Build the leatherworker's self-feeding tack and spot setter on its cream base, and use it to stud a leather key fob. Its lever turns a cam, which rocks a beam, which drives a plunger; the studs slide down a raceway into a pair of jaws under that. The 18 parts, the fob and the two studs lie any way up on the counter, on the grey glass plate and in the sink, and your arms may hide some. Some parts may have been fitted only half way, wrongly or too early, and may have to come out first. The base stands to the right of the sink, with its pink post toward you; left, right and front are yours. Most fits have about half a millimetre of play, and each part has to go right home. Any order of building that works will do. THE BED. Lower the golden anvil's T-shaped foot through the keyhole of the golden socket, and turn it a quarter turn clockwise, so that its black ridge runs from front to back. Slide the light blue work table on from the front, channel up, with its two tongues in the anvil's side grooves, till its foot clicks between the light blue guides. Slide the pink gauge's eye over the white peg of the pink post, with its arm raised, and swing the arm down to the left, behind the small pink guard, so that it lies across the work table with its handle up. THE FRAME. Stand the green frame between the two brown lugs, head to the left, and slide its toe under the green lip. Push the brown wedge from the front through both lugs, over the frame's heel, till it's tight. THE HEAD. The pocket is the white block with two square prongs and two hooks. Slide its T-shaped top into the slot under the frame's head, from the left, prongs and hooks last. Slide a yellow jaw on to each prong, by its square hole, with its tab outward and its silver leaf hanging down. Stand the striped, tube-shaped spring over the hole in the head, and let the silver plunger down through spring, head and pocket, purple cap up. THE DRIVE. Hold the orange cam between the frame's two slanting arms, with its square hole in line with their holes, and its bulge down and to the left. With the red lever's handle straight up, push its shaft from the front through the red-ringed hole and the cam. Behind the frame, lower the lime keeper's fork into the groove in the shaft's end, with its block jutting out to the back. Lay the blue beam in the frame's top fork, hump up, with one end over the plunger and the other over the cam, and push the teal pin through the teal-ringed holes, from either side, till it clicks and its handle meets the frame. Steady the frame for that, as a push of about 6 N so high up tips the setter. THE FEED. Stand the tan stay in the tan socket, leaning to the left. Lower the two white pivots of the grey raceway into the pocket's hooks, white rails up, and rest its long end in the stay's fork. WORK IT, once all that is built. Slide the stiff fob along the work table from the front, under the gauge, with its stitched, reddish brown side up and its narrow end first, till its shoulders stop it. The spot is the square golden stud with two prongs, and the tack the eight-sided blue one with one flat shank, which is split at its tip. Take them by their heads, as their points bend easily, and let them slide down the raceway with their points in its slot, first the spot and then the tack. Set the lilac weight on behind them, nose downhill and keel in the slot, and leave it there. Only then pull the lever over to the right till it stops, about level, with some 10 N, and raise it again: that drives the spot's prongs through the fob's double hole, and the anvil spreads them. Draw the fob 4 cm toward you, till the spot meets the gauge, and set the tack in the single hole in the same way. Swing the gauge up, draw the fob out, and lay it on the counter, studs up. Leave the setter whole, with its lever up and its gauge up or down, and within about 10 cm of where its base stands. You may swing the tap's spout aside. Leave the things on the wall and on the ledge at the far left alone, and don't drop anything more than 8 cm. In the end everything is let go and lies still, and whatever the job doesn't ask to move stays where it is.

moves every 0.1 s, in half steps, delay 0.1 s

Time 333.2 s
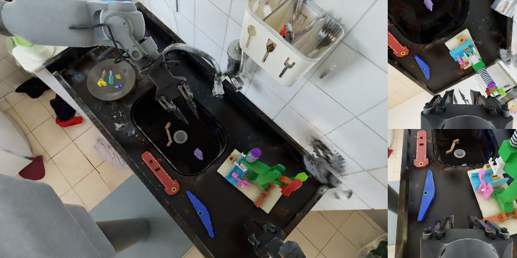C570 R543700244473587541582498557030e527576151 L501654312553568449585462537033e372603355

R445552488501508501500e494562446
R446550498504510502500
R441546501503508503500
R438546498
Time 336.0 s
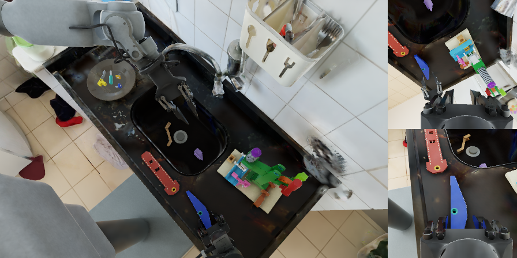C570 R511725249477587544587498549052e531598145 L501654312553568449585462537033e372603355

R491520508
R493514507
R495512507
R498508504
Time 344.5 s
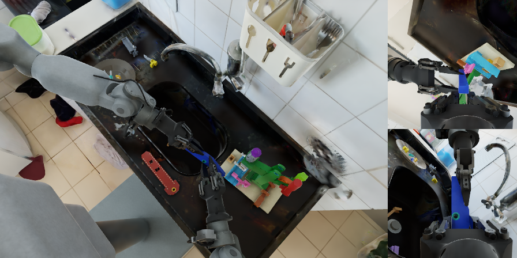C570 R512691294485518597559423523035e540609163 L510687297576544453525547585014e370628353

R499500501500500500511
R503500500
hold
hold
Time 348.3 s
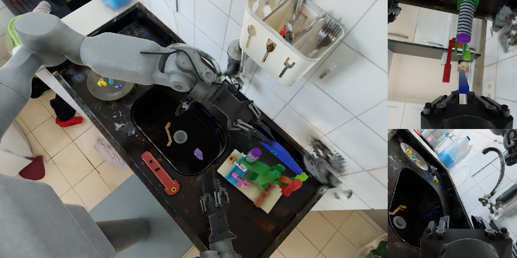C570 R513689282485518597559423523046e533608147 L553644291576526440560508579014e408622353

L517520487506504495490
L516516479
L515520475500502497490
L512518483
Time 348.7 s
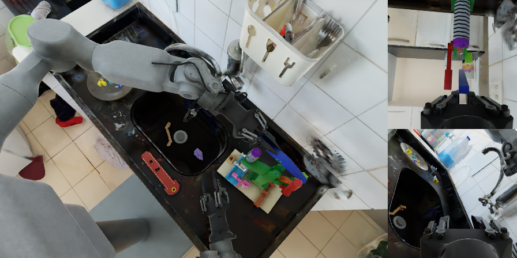C570 R513689282485518597559423523046e533608147 L557648287574524438564502577014e413625351

L510514488501502499490
L509508489
L507508490
L506508492
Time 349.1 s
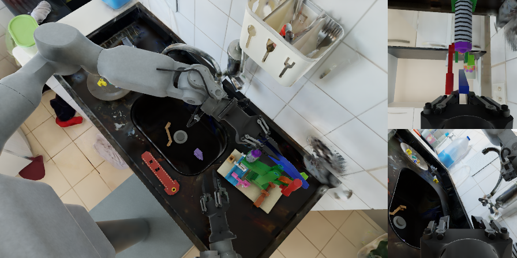C570 R513689282485518597559423523046e533608147 L559650284574524437565501576014e415626349

L506508492501500499490
L506506492
L505506493
L502504496
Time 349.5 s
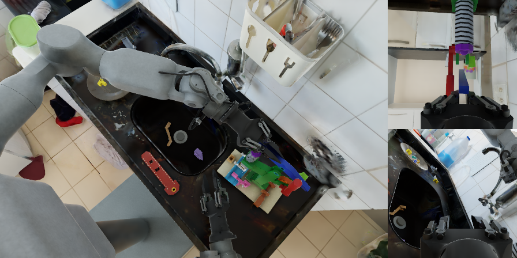C570 R513689282485518597559423523046e533608147 L560652282574524437565500576014e417627349

hold
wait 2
L503506500501502499490
L503512500
L501516501
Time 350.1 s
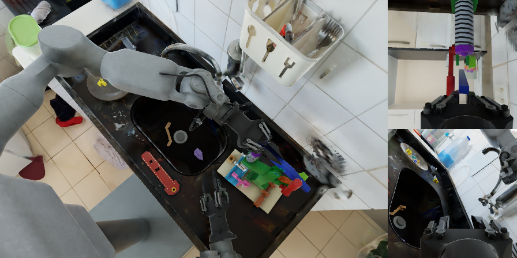C570 R513689282485518597559423523046e533608147 L560652282574524437565499576014e417627349

L500516500
L500514500499502499490
L501514499
L501514501
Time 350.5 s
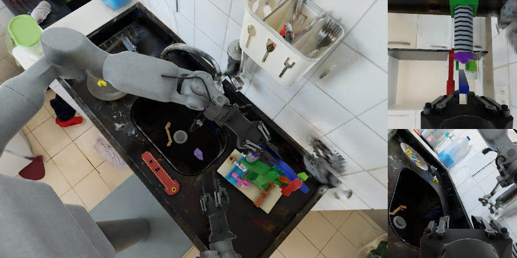C570 R513689282485518597559423523046e533608147 L560655282574523436566499575014e418629348

L500508500
L500506500
L500506500
L500508500
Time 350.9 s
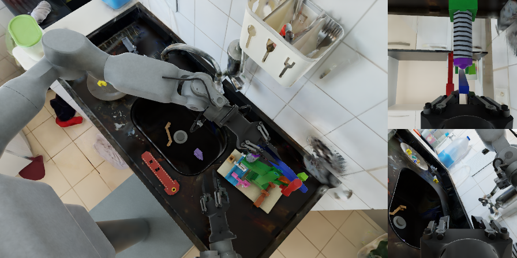C570 R513689282485518597559423523046e533608147 L560657282574523436566499575014e418629348

L500508500
L500506500
hold
hold
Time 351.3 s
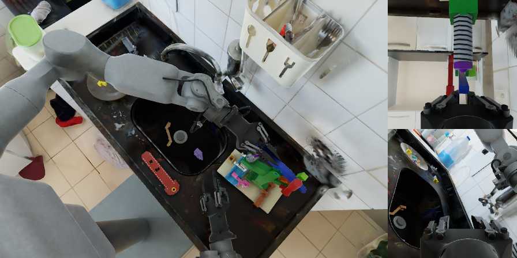C570 R513689282485518597559423523046e533608147 L560658282573523436566499575014e418630348

hold
L501508499
L500514500
L500518500
L500516500
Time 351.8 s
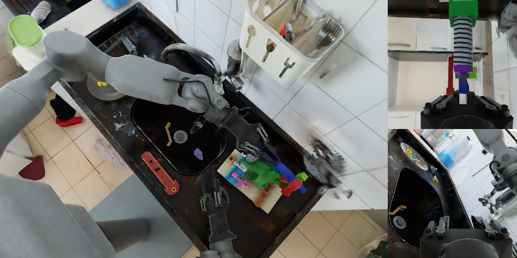C570 R513689282485518597559423523046e533608147 L560660282573523436566499575014e418631347

L500510500
L500508500
L500510500
L500508500
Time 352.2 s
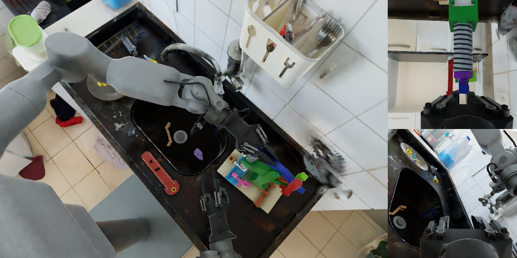C570 R513689282485518597559423523046e533608147 L560662282573523436566499575014e418631347

L500504500
hold
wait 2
L499502501501500501515
L499502501501500501515
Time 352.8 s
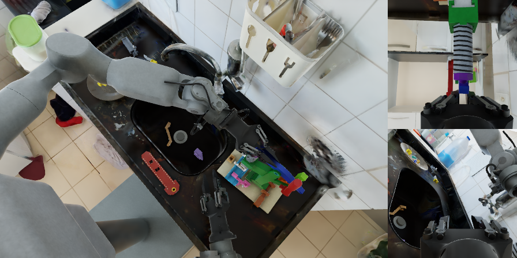C570 R513689282485518597559423523046e533608147 L560662282573523436566499575014e418632347

L500500500500500500513
hold
hold
hold
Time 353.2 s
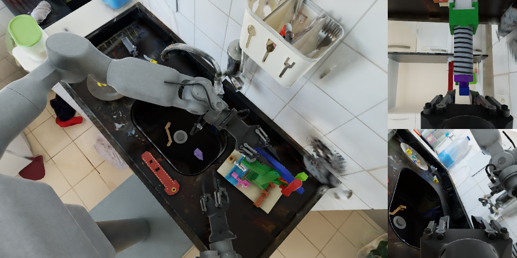C570 R513689282485518597559423523046e533608147 L560663282573524436566499575027e418632347

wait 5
L490496510
L478494518
L463488531
L453484538
L449478507503500503500
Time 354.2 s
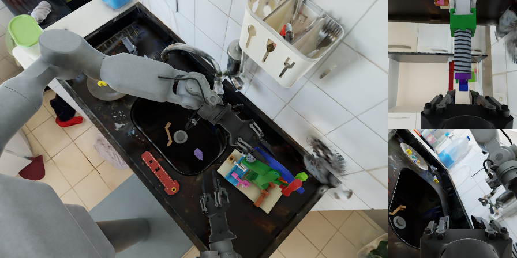C570 R513689282485518597559423523046e533608147 L555661287573524436566499575027e413630349

L447476467506502503500
L443472436506506503500
L463486460
L456504473510504505500
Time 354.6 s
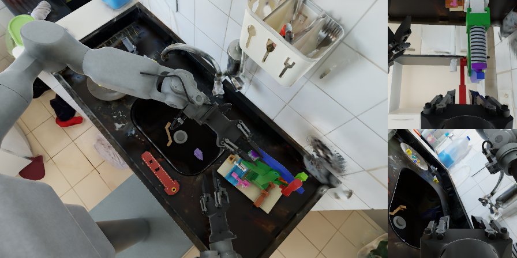C570 R513689282485518597559423523046e533608147 L546656283573527437566498575027e405627353

L441520478517504509500
L429518470518508511500
L430520489518508511500
L432526514519508512500
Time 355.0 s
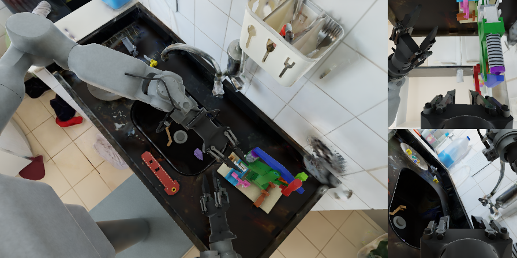C570 R513689282485518597559423523046e533608147 L535659279569538438569494572027e398623355

L434530529521506514500
L458518517512504508500e470494503
L460518518511504506500e470498503
L449526528515506508500
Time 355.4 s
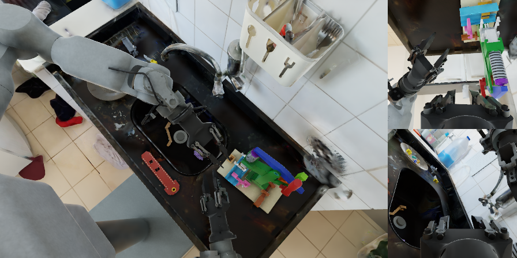C570 R513689282485518597559423523046e533608147 L524664283563549440572490569027e391618356

L441528539519506512500
L461516523512504508500
L461516523511504506500
L448526529515506510500
